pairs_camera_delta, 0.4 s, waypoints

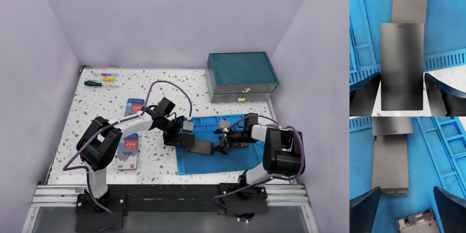R 193 115 1001, -89 6 46, 19 -86 47, 85. L 15 101 985, 67 44 60, -9 85 -52, 67. Camera 957, 2 -52 -86

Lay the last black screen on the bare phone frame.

R: position x=-4 y=+17 z=-7 rotation rx=-2.5 ry=-3.2 rz=+1.6 grip=+1 | L: position x=+15 y=+0 z=-10 rotation rx=+0.0 ry=+2.9 rz=+1.5 grip=-12
